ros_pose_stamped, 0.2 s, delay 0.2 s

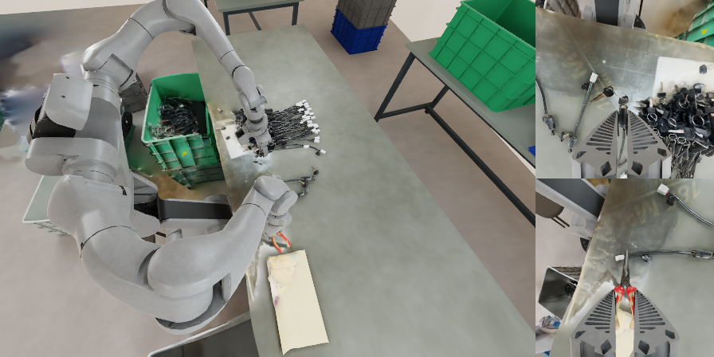R 408 -257 82, 0 -1 -100, 94 34 -1, 40. L 474 119 90, 13 3 -99, -19 98 0, 18. Camera 302 -506 949, 15 49 -86, 96 -29 1
right_pose: {position: {x: 0.4081, y: -0.2572, z: 0.0818}, orientation: {x: 0.577, y: 0.817, z: -0.005, w: 0.003}}
right_gripper: {position: 0.0398}
left_pose: {position: {x: 0.4744, y: 0.1187, z: 0.0900}, orientation: {x: -0.093, y: 0.994, z: 0.008, w: 0.065}}
left_gripper: {position: 0.0181}

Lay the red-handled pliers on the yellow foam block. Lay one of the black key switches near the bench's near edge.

right_pose: {position: {x: 0.4125, y: -0.3102, z: 0.0818}, orientation: {x: 0.577, y: 0.817, z: -0.002, w: 0.001}}
right_gripper: {position: 0.0000}
left_pose: {position: {x: 0.4526, y: 0.1286, z: 0.0875}, orientation: {x: -0.040, y: 0.997, z: 0.005, w: 0.066}}
left_gripper: {position: 0.0000}
